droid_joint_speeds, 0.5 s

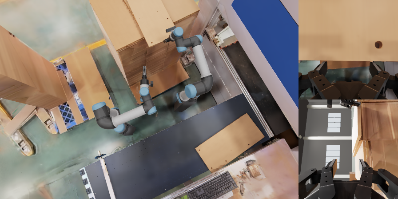R joints -221 -95 88 7 22 -90, -345 6 534, -91 41 0, 0 0 -100, 44. L joints -246 -95 81 -96 -88 -4, -532 356 481, -33 0 -94, 1 100 0, 85. Camera 196 -194 1941, -18 8 -98, 42 91 0

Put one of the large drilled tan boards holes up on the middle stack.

[0.00, 0.00, 0.00, 0.00, 0.00, 0.00, 0.48, -0.01, 0.12, -0.11, -0.02, 0.01, -0.03, 0.00]
